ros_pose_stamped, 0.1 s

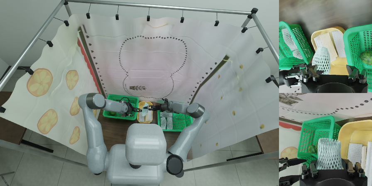R 523 -77 164, 15 80 -58, 15 -60 -79, 63. L 487 -2 201, 28 -49 -83, 33 86 -39, 80. Camera -86 -4 1468, 52 0 -85, 3 -100 2
right_pose: {position: {x: 0.5235, y: -0.0769, z: 0.1637}, orientation: {x: -0.887, y: -0.033, z: -0.101, w: 0.448}}
right_gripper: {position: 0.0628}
left_pose: {position: {x: 0.4874, y: -0.0023, z: 0.2013}, orientation: {x: 0.130, y: 0.947, z: -0.232, w: 0.180}}
left_gripper: {position: 0.0797}

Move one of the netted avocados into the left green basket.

right_pose: {position: {x: 0.5132, y: -0.0295, z: 0.1838}, orientation: {x: -0.872, y: 0.004, z: -0.099, w: 0.480}}
right_gripper: {position: 0.0580}
left_pose: {position: {x: 0.4907, y: -0.0031, z: 0.2035}, orientation: {x: 0.132, y: 0.946, z: -0.230, w: 0.184}}
left_gripper: {position: 0.0789}
